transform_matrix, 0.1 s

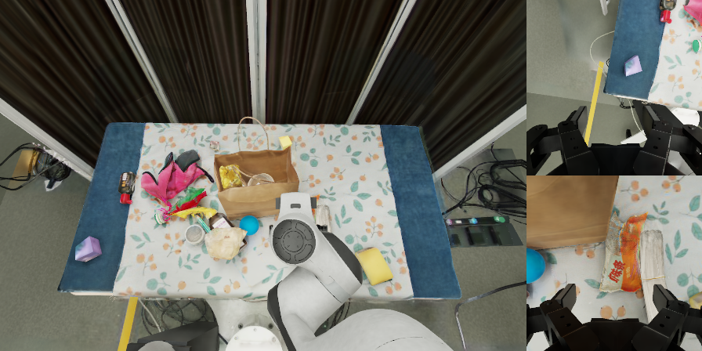R 367 -117 139, 28 -12 -95, 2 -99 13, 85. L 263 567 349, 0 0 -100, 20 -98 0, 61. Camera 189 -44 900, 40 4 -92, 5 -100 -2
right matrix: 0.959 0.016 0.284 0.367 0.050 -0.992 -0.115 -0.117 0.280 0.125 -0.952 0.139; gripper: 0.085
left matrix: 0.980 0.199 -0.001 0.263 0.199 -0.980 -0.004 0.567 -0.002 0.004 -1.000 0.349; gripper: 0.061

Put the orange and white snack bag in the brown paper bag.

right matrix: 0.947 -0.025 0.321 0.365 0.016 -0.992 -0.124 -0.120 0.322 0.123 -0.939 0.129
left matrix: 0.980 0.198 -0.001 0.263 0.198 -0.980 -0.003 0.567 -0.002 0.003 -1.000 0.349
